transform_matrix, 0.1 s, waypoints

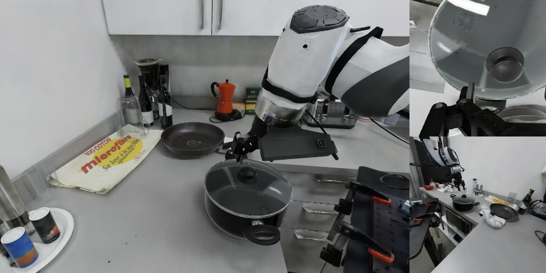R 433 101 202, 27 -26 -93, 71 71 1, 82. Camera 273 527 492, 54 -71 -45, -79 -61 1
matrix: -0.655 0.705 0.272 0.433 0.656 0.709 -0.258 0.101 -0.375 0.010 -0.927 0.202; gripper: 0.082

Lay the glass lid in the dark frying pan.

matrix: -0.657 0.704 0.269 0.445 0.653 0.710 -0.263 0.093 -0.376 0.003 -0.927 0.166; gripper: 0.066
